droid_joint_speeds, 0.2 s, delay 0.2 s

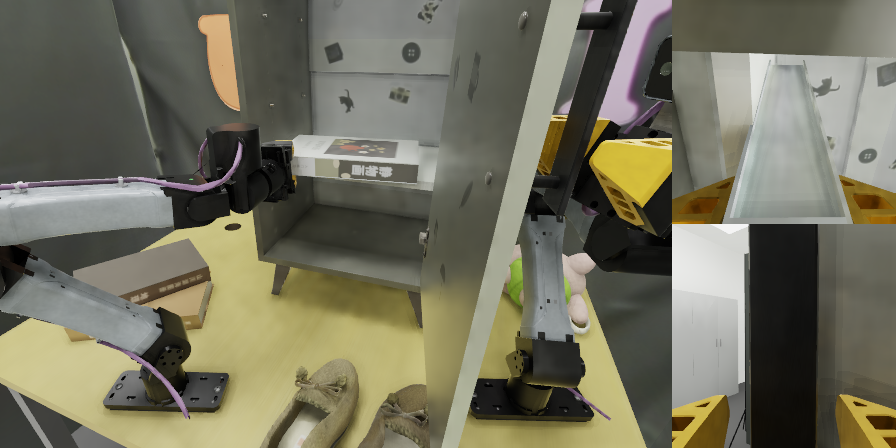R joints 175 48 47 55 60 -51, -167 -151 498, -21 89 40, 97 22 1, 49. L joints -57 51 44 6 -42 -94, 256 114 349, 96 -26 -2, 3 3 100, 36. Camera -407 3 561, 89 2 -46, 3 -100 0

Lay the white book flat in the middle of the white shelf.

[0.00, 0.00, 0.00, 0.00, 0.00, 0.00, 0.47, 0.00, -0.02, -0.01, 0.09, 0.00, -0.01, 0.18]
